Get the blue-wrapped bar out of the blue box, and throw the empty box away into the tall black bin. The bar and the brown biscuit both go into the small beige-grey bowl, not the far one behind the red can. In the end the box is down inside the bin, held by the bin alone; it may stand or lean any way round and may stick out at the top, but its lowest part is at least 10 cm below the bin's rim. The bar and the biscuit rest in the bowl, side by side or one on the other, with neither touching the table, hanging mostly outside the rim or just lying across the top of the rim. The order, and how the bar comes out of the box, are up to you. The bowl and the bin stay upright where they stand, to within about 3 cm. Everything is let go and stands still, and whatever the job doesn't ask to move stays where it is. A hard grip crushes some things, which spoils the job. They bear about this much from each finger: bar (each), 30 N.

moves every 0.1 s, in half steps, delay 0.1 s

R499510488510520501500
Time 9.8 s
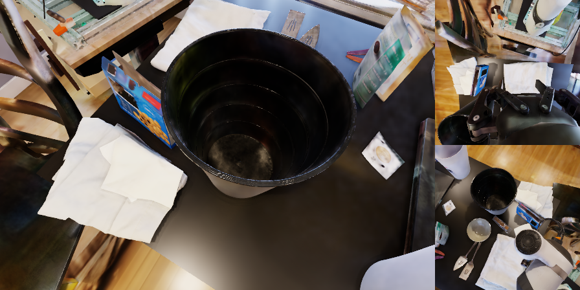C563 R468549399483599501543506590084e394466479

R497522478523540503500
R496530464534562494500
R496532450540576485500
R495530444541582475500
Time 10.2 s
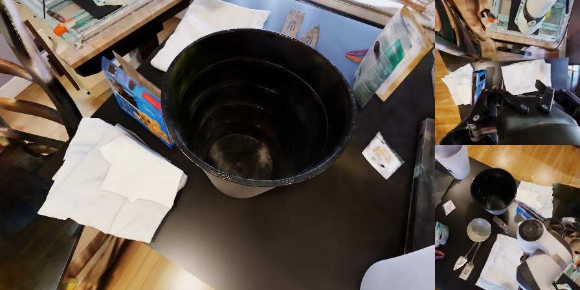C563 R466554396488598516562494578084e398464475

R495526442539586469500
R497524446532588466500
R500524450526590467500
R501526456524590469500
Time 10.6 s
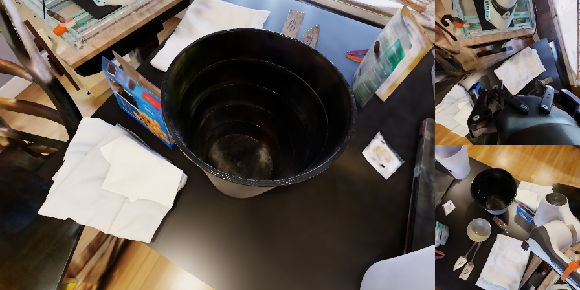C563 R464558389516593534586470541084e402463469

R499532462523592471500
R496536468523592473500
R492538471523594473500
R489540473523594477500
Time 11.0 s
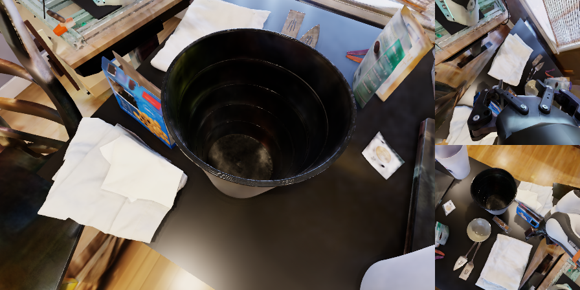C563 R464563382544584531589454496084e401463468

R487538475525596477500
R483536480526596479500
R482534482526596481500
R476534485526596483500
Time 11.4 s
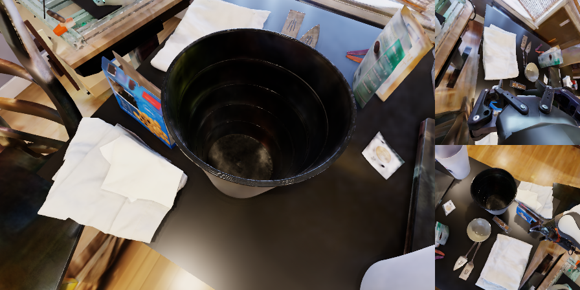C563 R461570377564575516571450451084e400463470

R472534485526598485500
R466534486527598487500
R462536486527598489500
R456538483527596491500
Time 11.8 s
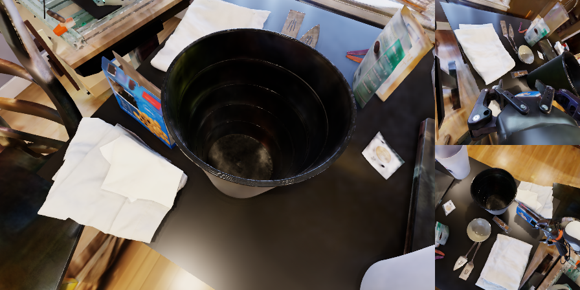C563 R456577373571570493536456418084e399464475

R451542482529596492500
R445546478530594496500
R440552473532594498500
R437560465532594500500
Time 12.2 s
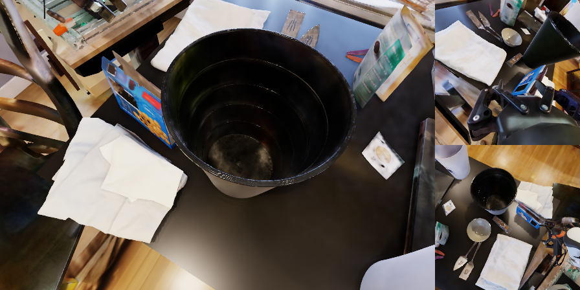C563 R448585369564571470491469405084e399464475

R437570459534594502500
R442584453537588504500
R449594442539584503500
R462588436533568504500
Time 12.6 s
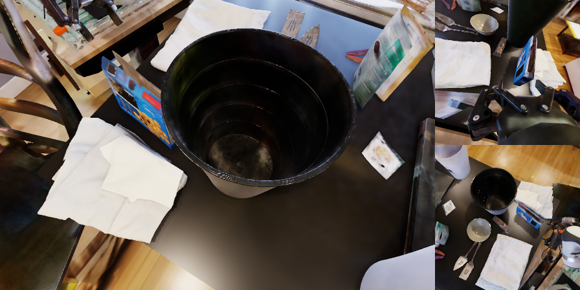C563 R440594364548576456448484416084e403463467

R474584433527552503500
R484562448519532504500
R489540463511518505500
R495520476504510503500
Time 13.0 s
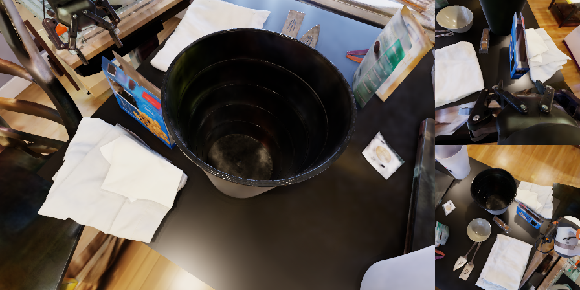C563 R436604357538581456433492427084e413462452

R502504486502506500500
R505496489
R505494491
R505494493
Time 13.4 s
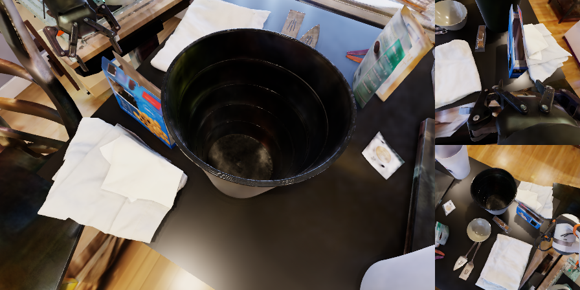C563 R436605356537582456431492428084e415462448

R504496498
hold
hold
hold
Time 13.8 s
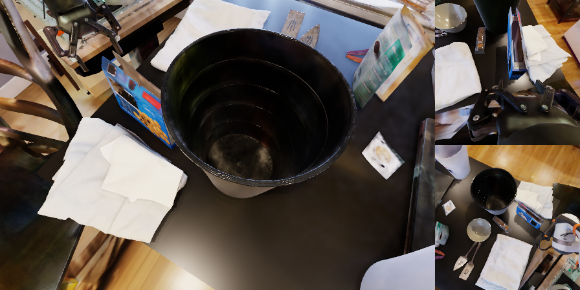C563 R436604355537581456431493428084e416462448

hold
R509518489
R521538477
R526554469
R530568462
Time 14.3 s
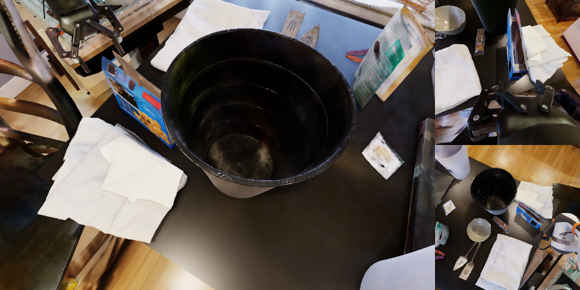C563 R439606354537581455429493430084e418463445

R524570463500496504490
R518566464500496504490
R509548471498496504482
R504530479498496502490
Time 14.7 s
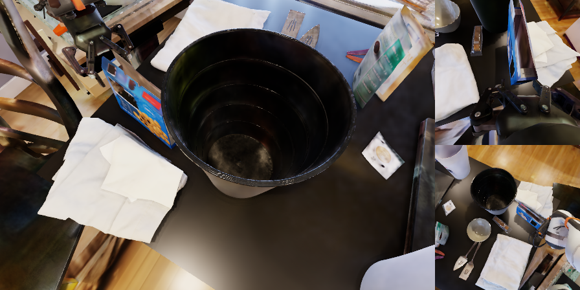C563 R442614351536582456429494430072e425466437

R500514486496496500484
R501504490496496498492
R501500492496496498460
R499500492496496498460
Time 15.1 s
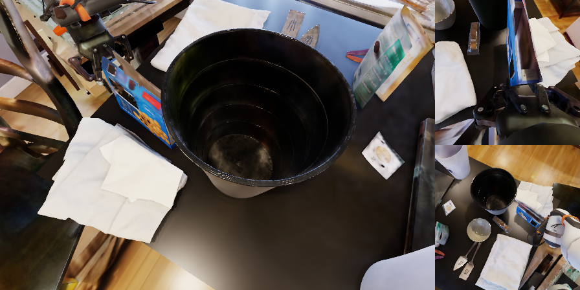C563 R443616349535583456429493430052e427467433

R497502494496496498460
R495502495498498500460
R494502497498500500460
R494502499500500500460
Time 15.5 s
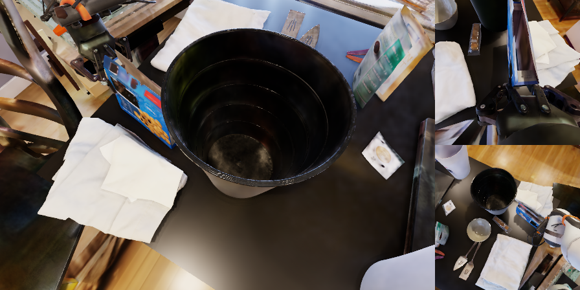C563 R443616349536582456430492429041e427467433

R494502499500500500460
R494502499
R496502500
R496502500
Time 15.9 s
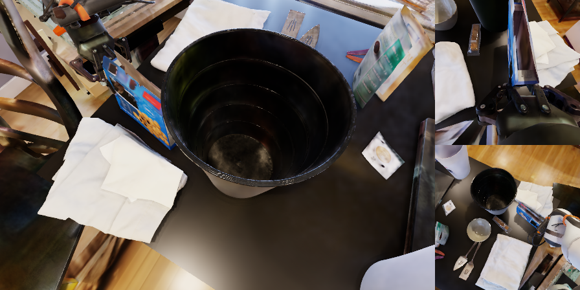C563 R443616348537581455430492429041e427468433

hold
hold
hold
hold
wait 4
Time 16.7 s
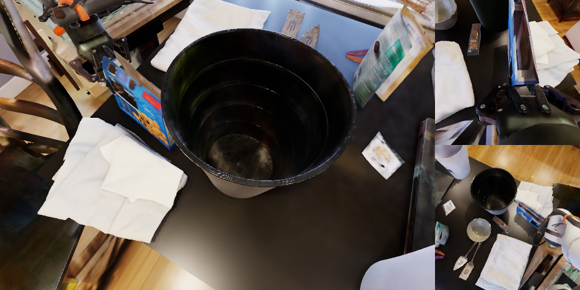C563 R442616348537581455430492429041e427468433

hold
R517490526505500489490
R534476548508498479490
R571460584516494462490
R607444618524490445490
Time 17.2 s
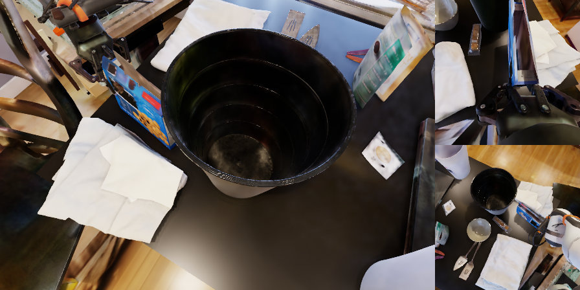C563 R444616350541581458431498428041e426467435

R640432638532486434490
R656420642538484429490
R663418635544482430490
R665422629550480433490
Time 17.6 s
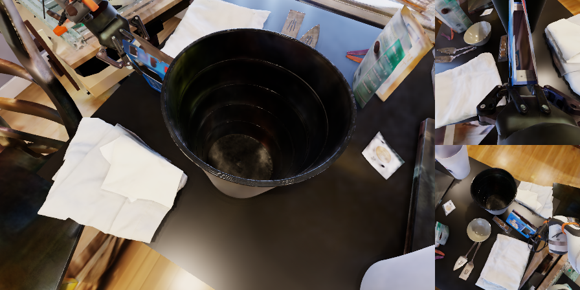C563 R463611368567571478442532426041e422465440

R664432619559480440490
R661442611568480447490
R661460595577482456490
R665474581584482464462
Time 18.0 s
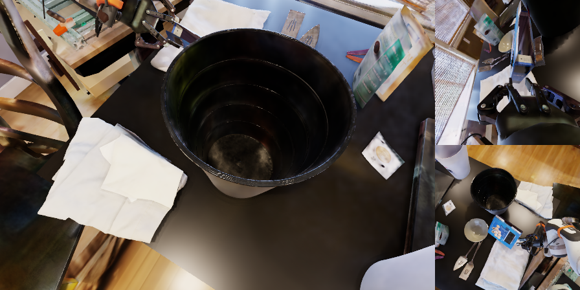C563 R485602385586551504463569437028e424465439

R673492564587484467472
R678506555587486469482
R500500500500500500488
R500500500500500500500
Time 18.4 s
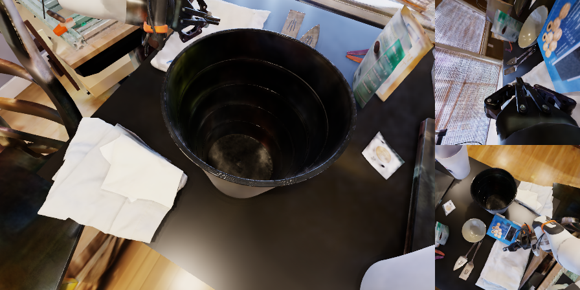C563 R505603394590534527477591465000e433470430

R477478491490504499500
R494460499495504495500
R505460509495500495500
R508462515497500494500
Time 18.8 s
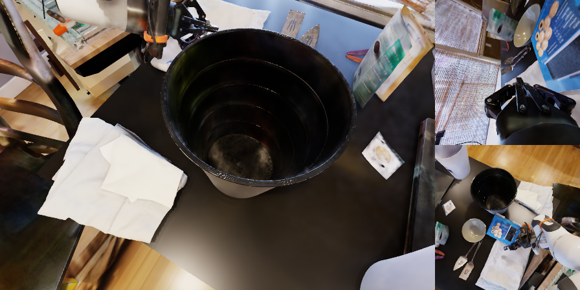C563 R501604391590536524474589463000e435472427

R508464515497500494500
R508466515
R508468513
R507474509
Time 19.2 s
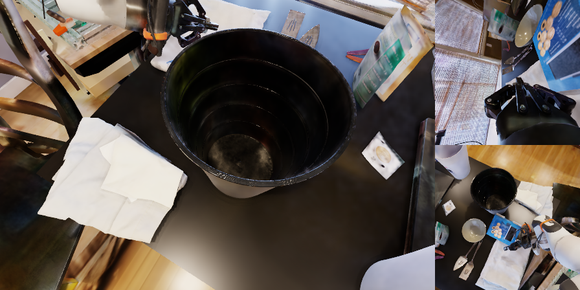C563 R501602392590535524475589462000e433471429

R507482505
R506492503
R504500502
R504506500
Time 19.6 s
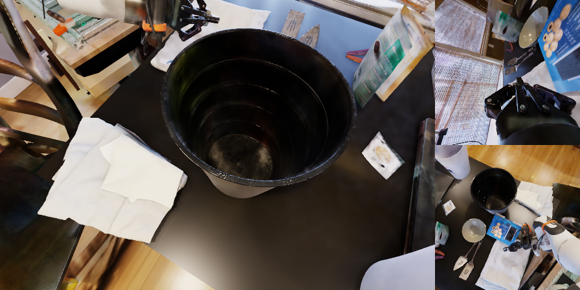C563 R502599393591534524477589461000e432469431

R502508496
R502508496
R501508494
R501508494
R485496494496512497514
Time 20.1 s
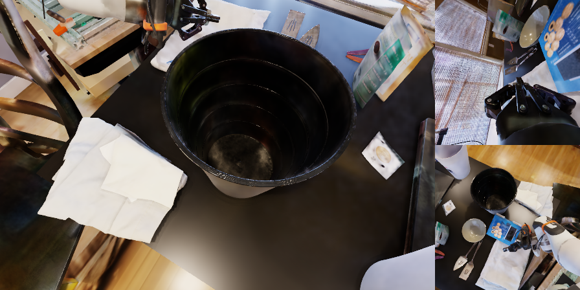C563 R502599393591534524477589461000e431469432

R469484494489524493514
R444478485484540488532
R421472477480552484523
R405482465480558482540
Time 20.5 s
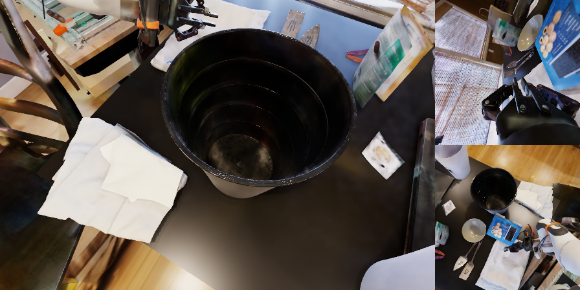C563 R498599391595531510475589462022e429468432

R400494458479560480534
R411502446477560479537
R422512437474558481528
R434530421476554481518
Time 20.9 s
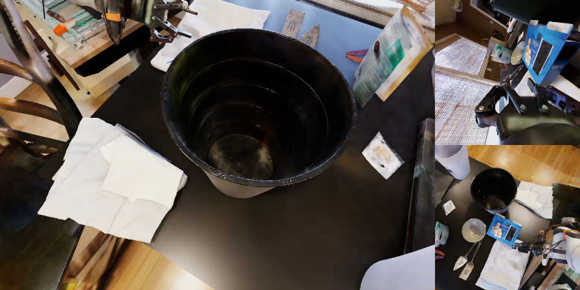C563 R485598384595522477471588462058e426469430

R439546411478550483509
R446562420486538482500
R452574433492528483500
R468562455495514489500
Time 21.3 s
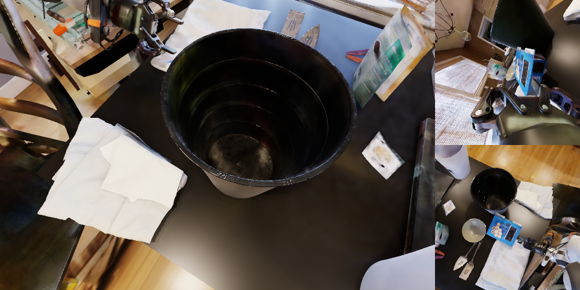C563 R477603374589510455471588463067e430476418

R482546470497508494500
R494526481
R498508484
R498498486494502499500
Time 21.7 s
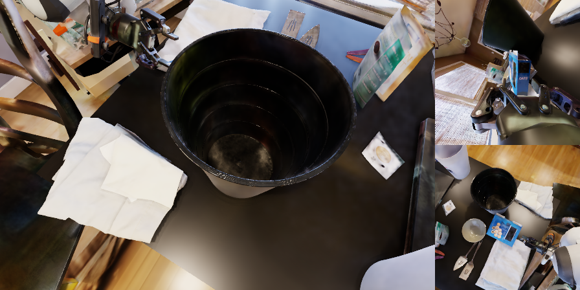C563 R476609372588509453472589464067e432484409

R496496486494502499500
R495500491
R495502495
R498504498
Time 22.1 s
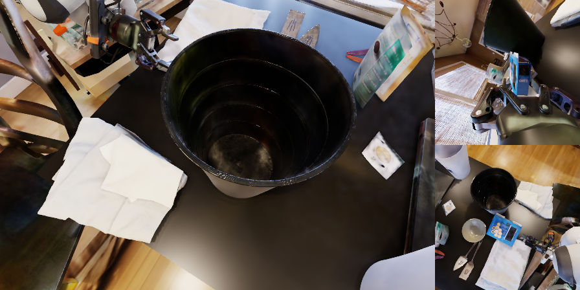C563 R475608370588507452472588462067e432484408

R500504500
hold
hold
hold
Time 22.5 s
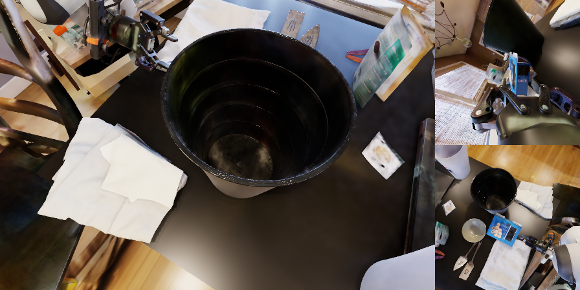C563 R475609370588507452472588462067e432485407

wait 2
R504508498498498502500
R505518493
R513524488497496504500
R518530486497496504500
R528524482
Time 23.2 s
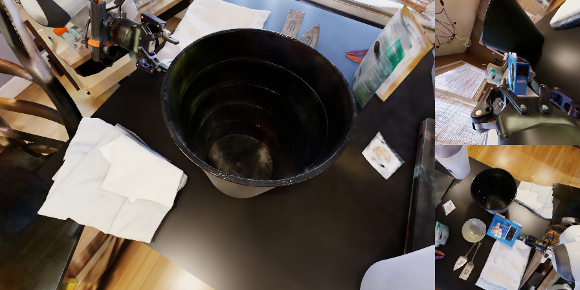C563 R476610369588507453472587461067e433486406

R536520482
R542514481
R544514481
R542514483
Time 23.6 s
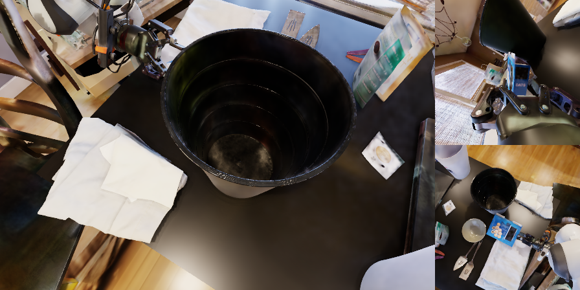C563 R480611366588506453472587459067e435488405

R540514485503498506500
R529514490505498505500
R518512496505498505500
R508512499504498503492
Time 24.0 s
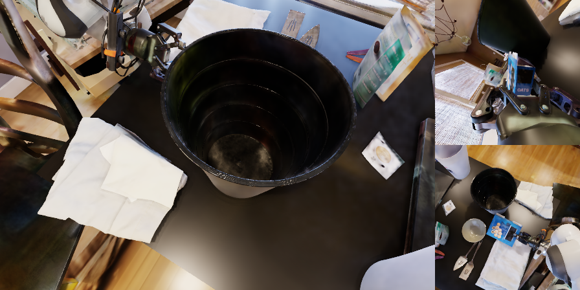C563 R486612363588505453472586458067e437489405

R502510500506498503492
R502510500506498503487
R502510500506498503493
R502508500504498503460
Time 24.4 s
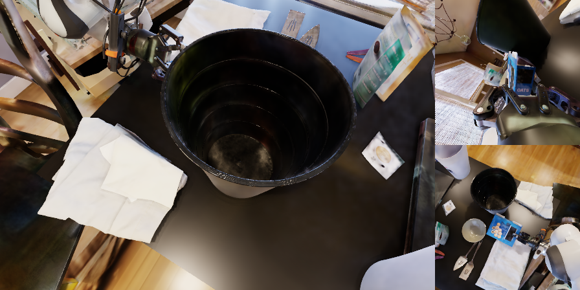C563 R486613363588506453472586459052e437489405

R502504500504498502460
R502500500502498502460
R500500500500500502460
R498500500500500502460
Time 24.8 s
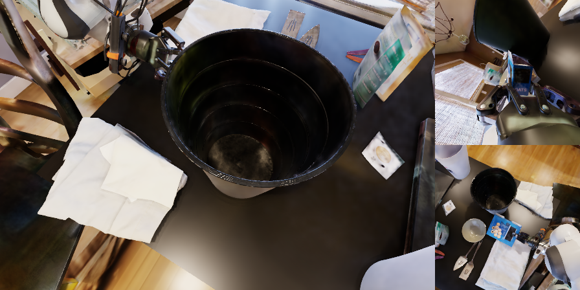C563 R487613363588507454472587460041e438489405

R498500500500500502460
R498500500500500502460
hold
hold
hold
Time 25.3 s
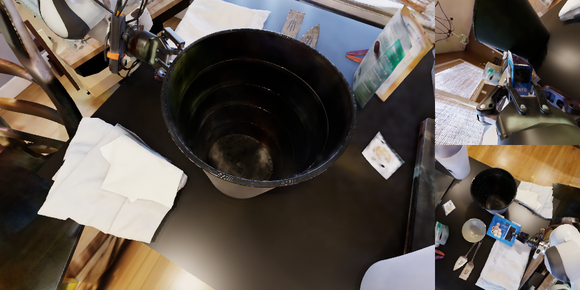C563 R487613363588508454471587460041e438489406

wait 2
R496498502
R496498502
R496498502
R496498502
R496498502
R497484506
R497470512
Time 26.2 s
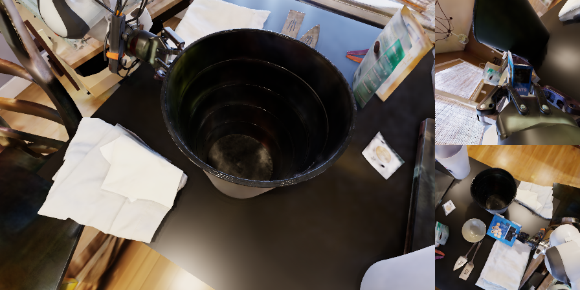C563 R486613363588508454471587460041e438488406

R498456518
R501442524
R505440542503492494490
R507440560507486489490
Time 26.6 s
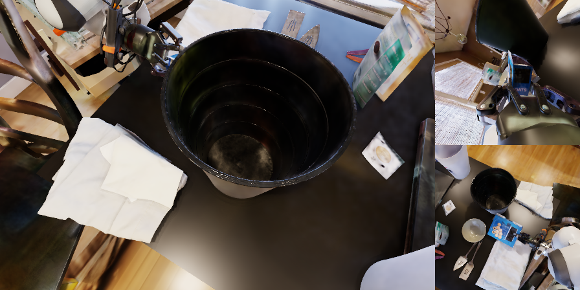C563 R485610366588511453469587461041e436484410

R522442578512480480490
R535446588513480474490
R567448585514482466490
R592450577517486460490
